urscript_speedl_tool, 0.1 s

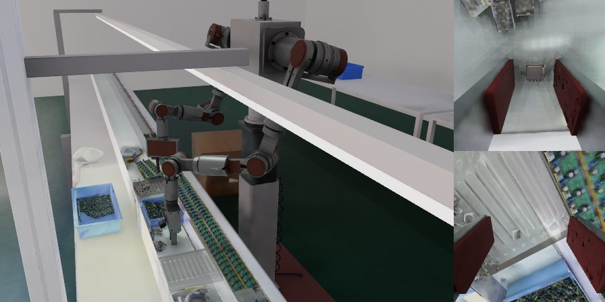R -299 773 1846, 0 100 -1, 98 0 -17, 55. L -206 870 1392, 0 100 0, -25 0 97, 28. Base. Camera 886, 0 34 94, 100 0 0

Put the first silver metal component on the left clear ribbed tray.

speedl(in_tool([0.000, 0.000, 0.000, 0.00, 0.00, 0.00]), a=5) # right
rq_move(87) # right
speedl(in_tool([-0.003, -0.007, 0.012, 0.06, -0.02, -0.01]), a=5) # left
rq_move(255) # left
set_base([0.000, 0.000, 0.00])
